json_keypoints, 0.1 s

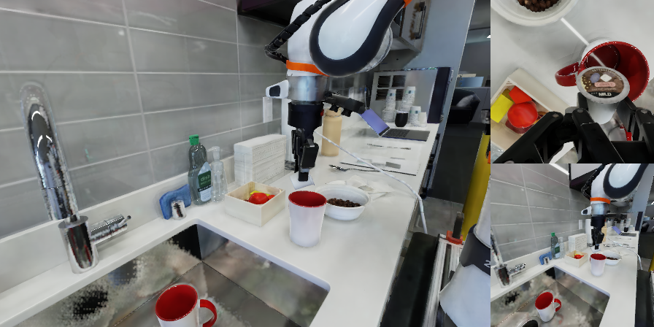R 358 -25 168, 5 -3 -100, -69 72 -6, 35. Camera 100 446 372, 64 -70 -32, -74 -67 -4
{"arm": {"points": [351.9, -21.4, 287.7, 376.5, -45.1, 169.5, 338.7, -5.6, 166.4]}}

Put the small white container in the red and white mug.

{"arm": {"points": [337.4, -18.1, 287.7, 344.7, -26.0, 167.8, 331.4, -10.6, 167.7]}}
